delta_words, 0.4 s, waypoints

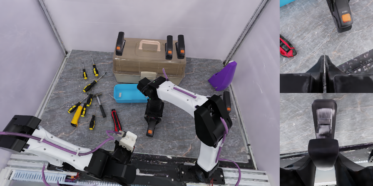R 73 763 333, 4 100 -4, 97 -5 -24, 29. L -26 736 221, 45 38 81, 87 2 -49, 0. Camera 854, 1 83 55, 100 -1 0

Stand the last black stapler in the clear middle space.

R left 18 down 26 near 9 tipaway 2 cw 16 tipleft 1 close 29 L right 0
